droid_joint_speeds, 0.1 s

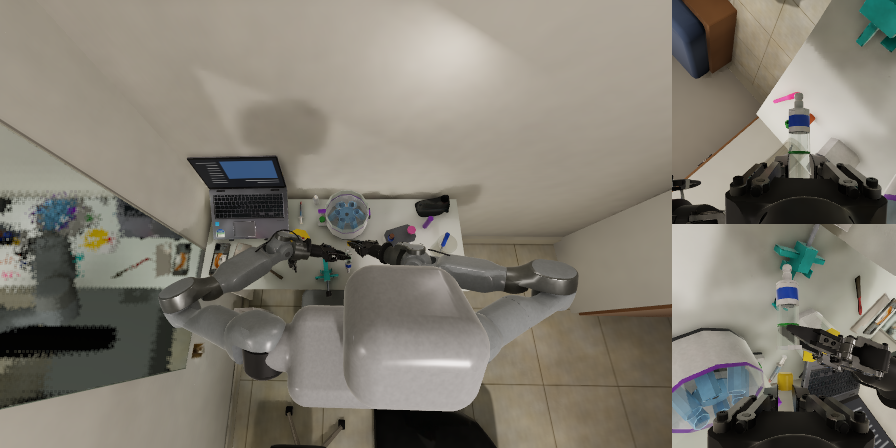R joints 3 27 -76 126 -77 3 -23, 372 10 199, 42 66 -62, -46 74 49, 17. L joints 28 -30 42 -101 107 -24 -32, 327 21 153, -2 -88 -47, 66 34 -67, 24. Camera 29 41 1296, 36 2 -93, 2 -100 -2

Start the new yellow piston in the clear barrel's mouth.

[-0.08, 0.01, -0.05, -0.05, -0.15, -0.05, 0.13, 1.00, 0.00, 0.00, 0.00, 0.00, 0.00, 0.00, 0.00, 1.00]
